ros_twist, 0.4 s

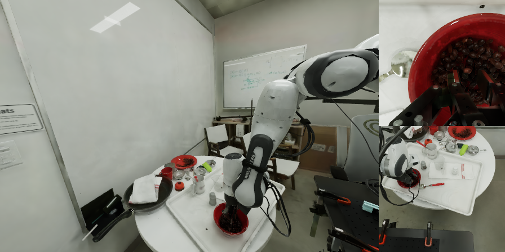R 530 47 44, 1 -1 -100, 32 95 0, 26. Camera 403 562 654, 53 -81 -24, -84 -53 -7

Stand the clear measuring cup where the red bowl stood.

twist: {linear: {x: -0.001, y: -0.001, z: 0.000}, angular: {x: 0.00, y: 0.00, z: 0.00}}
gripper: {position: 0.025}
